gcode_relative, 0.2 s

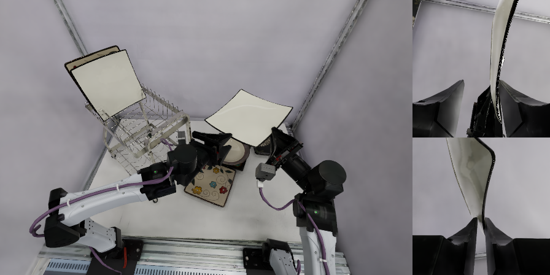R 279 -242 453, 76 64 12, -8 -9 99, 11. L 271 -103 410, 86 -50 -11, 16 6 98, 49. Camera -99 -57 874, 64 3 -77, 6 -100 1

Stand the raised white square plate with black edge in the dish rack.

T1 G91 G1 X0.0 Y0.0 Z0.0 A0.0 B0.0 C0.0 S0.0
T2 G91 G1 X26.1 Y-15.7 Z-1.7 A-0.1 B0.1 C-0.2 S49.6
